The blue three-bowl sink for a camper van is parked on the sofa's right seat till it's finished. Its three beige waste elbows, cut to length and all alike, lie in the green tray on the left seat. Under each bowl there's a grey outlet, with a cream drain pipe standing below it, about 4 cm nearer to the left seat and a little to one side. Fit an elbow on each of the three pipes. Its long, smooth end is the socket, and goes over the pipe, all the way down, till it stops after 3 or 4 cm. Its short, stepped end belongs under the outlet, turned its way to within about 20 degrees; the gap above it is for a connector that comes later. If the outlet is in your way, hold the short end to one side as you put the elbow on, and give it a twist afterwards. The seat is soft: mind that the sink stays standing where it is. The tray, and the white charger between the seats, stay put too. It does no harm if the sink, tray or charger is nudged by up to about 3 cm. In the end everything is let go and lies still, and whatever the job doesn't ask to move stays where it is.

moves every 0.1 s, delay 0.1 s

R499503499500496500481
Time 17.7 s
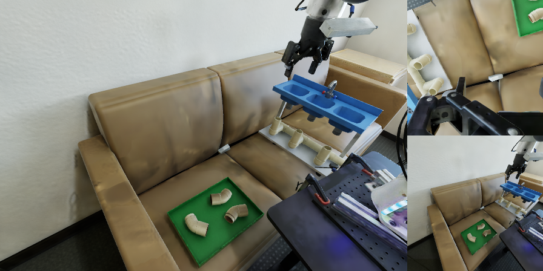C541 R581564402504600504404504472089e644453310

R498506497500493499481
R496516494499482499483
R494524491499473498494
R491534488499462498500
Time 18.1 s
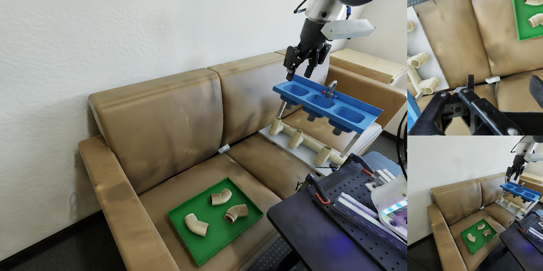C541 R580567400504600503409505459071e643453311

R491540487499456497500
R491543486498451497500
R491544486498450497500
R491543487498449497500
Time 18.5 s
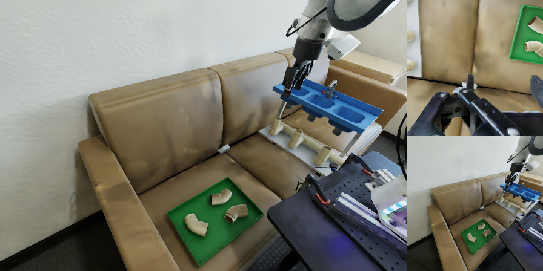C541 R577577395505600502432505427071e641452315

R490543488498449497500
R490543487498448497500
R489544487498448497500
R489544487497449497500
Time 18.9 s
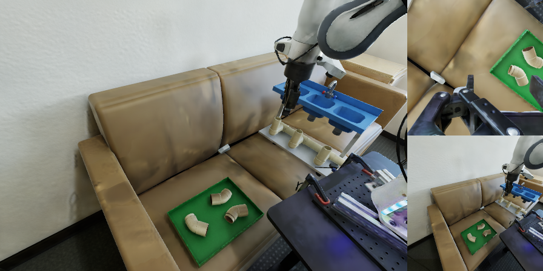C541 R574592390507600502483503401071e636453323

R489544487497449497500
R489544488497449497500
R489544488496448497500
R488545488496448498500
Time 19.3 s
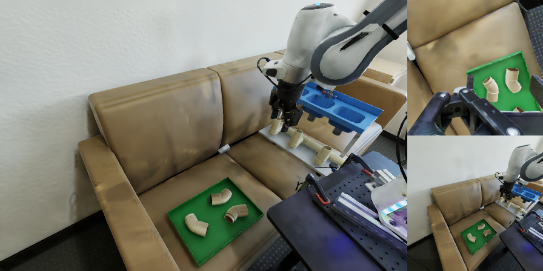C541 R571603385509600502528500404071e629454331

R487545487496449498500
R485545487495449498500
R484545486495449498500
R482545487495448498500
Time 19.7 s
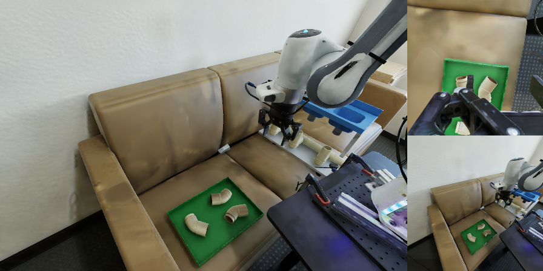C541 R569617379511599503576493435071e619459341

R481545487494448498500
R481546487494449498500
R481546487494449498500
R480547487493449498500
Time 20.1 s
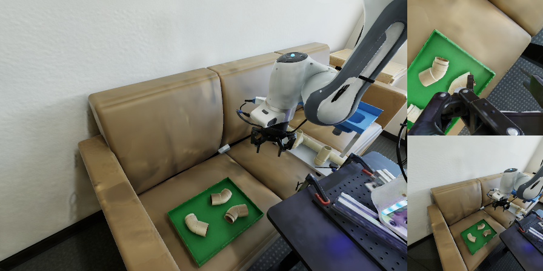C541 R567628375513599503596488476071e611465349

R481547487493449498500
R481548487493449499500
R481548487493449499500
R481549487493449499500
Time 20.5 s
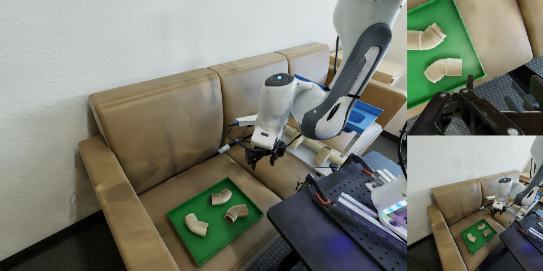C541 R563642369515599503593485533071e601476357

R482549488493449499500
R481549488492449499500
R482549488492449498500
R482549488492449498500
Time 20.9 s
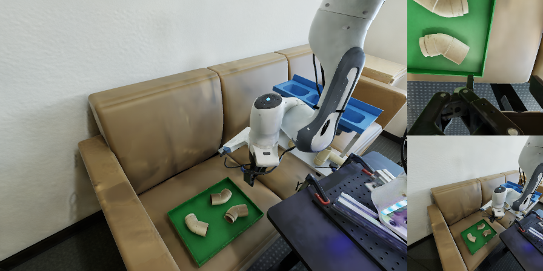C541 R560653365516599502569487571071e594485363

R482549487492449498500
R483547487493452498500
R484545488493454498500
R486539491495461498500
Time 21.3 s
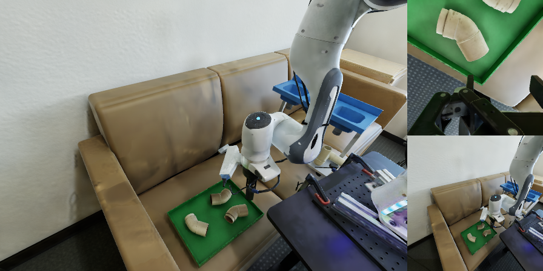C541 R556668359516599501521495598071e587499367

R488533493496466498500
R490524496497475498500e498528514
R492517499498481499500e503522515
R494510501499489499500
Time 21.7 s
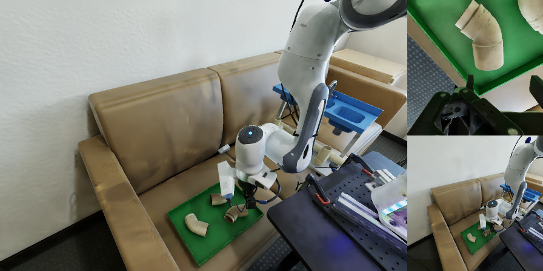C541 R554675356517598502495499600071e585507369

R496506504499494500500
R498503504500496500500
R499502504
R499501502
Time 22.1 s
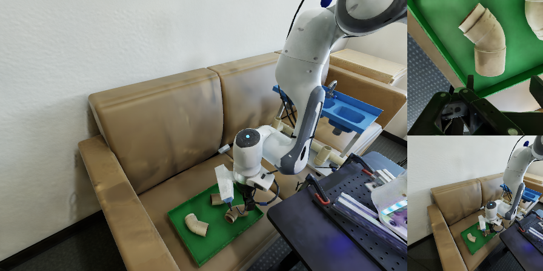C541 R553677356517598502489500599071e585509371

R499501502
hold
hold
hold
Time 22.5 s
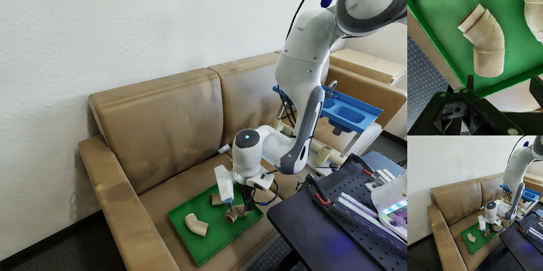C541 R552677357517598503487500599071e585510371

hold
hold
hold
hold
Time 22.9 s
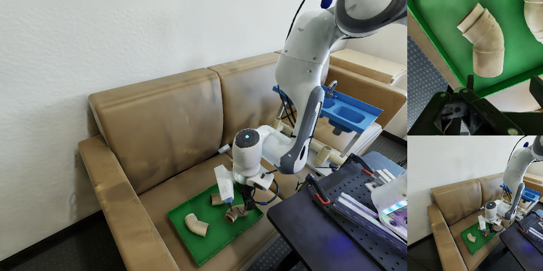C541 R553677357517598502487500599071e586510372

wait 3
R499500498
R498501496
R496504492503499500500
R494508488504499500500
R494516489505499500500e488515493
R495522491505500500500e487521493
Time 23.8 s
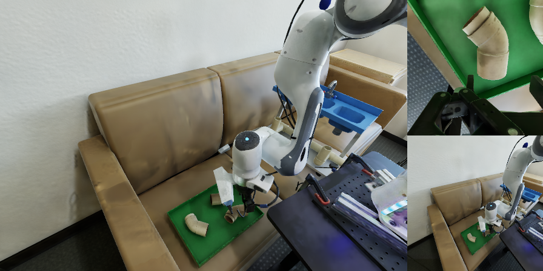C541 R552678354517598504485498599071e584512371

R498528495503501500500
R501533499
R502534501
R503534503
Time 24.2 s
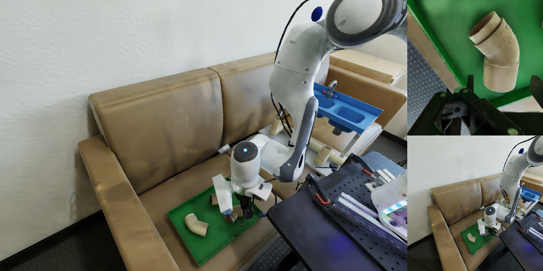C541 R552684353517598506484497599071e582517371

R502528503
R500522501
R498514500
R497508500
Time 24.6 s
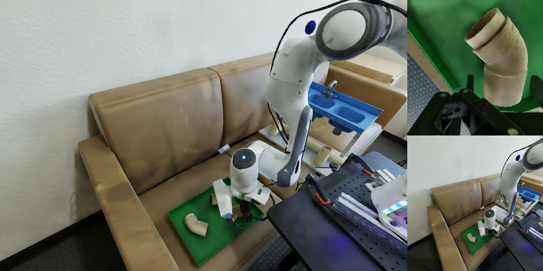C541 R553692354518598506485497599071e582524372

R497504500
R497502500
R498501499
R498500498
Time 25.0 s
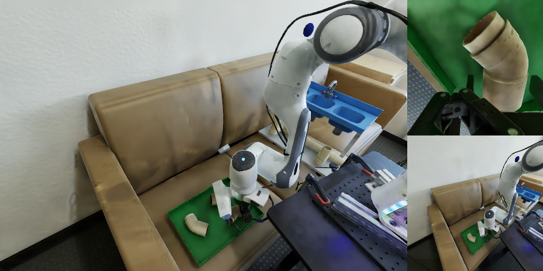C541 R553693354518598507485496599071e581525371

hold
hold
hold
hold
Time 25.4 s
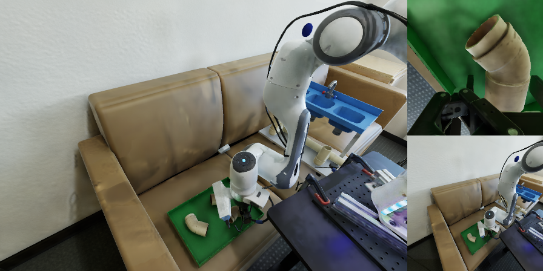C541 R552694353517598507485496599071e580525370

hold
R501499500500500500460
R501499500500500500460
R501499500500500500460
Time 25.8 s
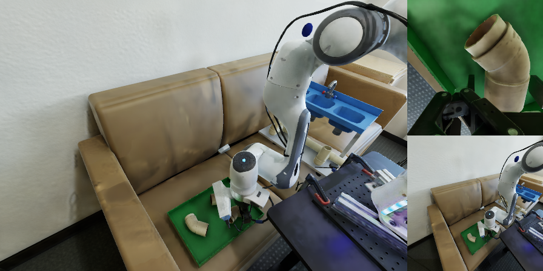C541 R552694353517598507485496599059e580526370

R501499500500500500460
R501499500500500500460
R501499500500500500460
R501499500500500500460
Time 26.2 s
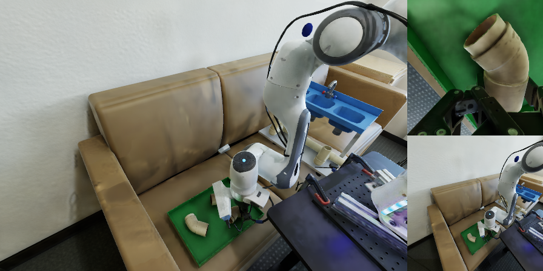C541 R552694354517598507485496599049e580525370

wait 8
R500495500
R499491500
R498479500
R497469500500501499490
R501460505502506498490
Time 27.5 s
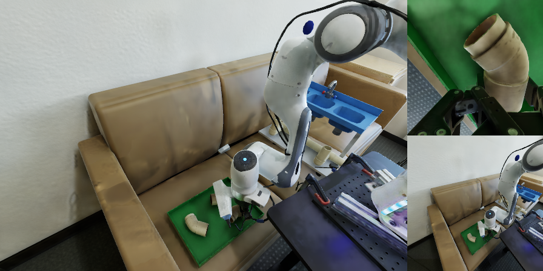C541 R552691354517598507485495599049e580522370

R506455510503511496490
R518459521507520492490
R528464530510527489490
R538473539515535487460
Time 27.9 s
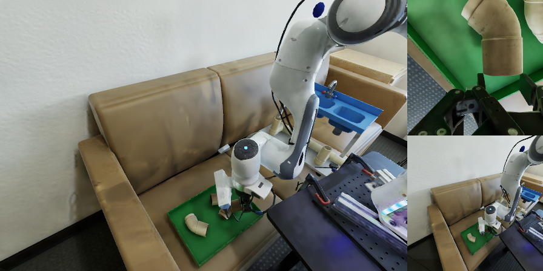C541 R554680359521597510500490599042e583513370

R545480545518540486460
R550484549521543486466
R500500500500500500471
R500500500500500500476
